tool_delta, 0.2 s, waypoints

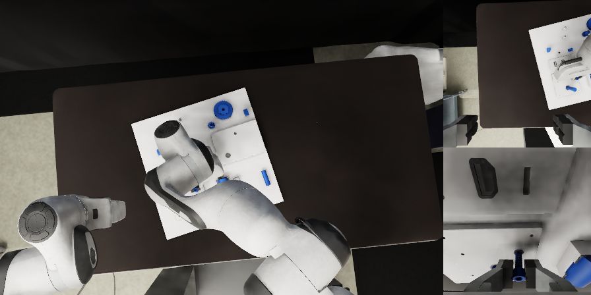R -80 1245 2, 20 82 -53, 95 -3 32, 11. L -323 993 -55, -2 100 1, 100 2 7, 78. Camera 1285, 0 99 10, 100 0 0

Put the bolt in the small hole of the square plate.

R503500502500500500489 L500500500
